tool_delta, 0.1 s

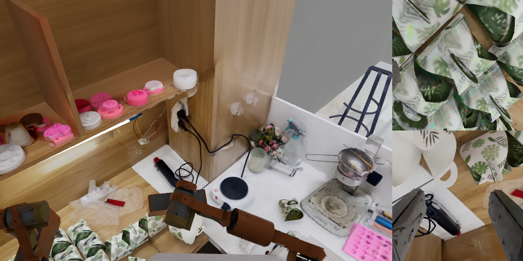R -80 778 539, -20 89 40, -97 -12 -22, 38. L -426 834 436, -1 97 24, 4 -24 97, 84. Camera 944, 0 64 77, 100 0 0

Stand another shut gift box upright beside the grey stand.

R522554508487499478499 L500500500500500500500
